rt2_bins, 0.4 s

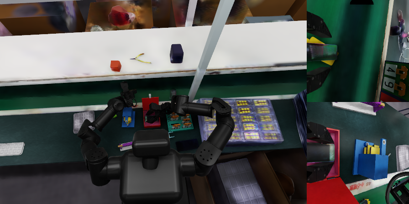R 403 16 38, -1 63 -78, 100 2 0, 49. L 639 165 57, 65 14 -75, 22 -98 0, 75. Camera -108 -19 1274, 47 -1 -89, -6 -100 -2

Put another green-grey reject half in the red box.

0 128 128 123 128 128 128 183 128 128 128 128 128 128 75
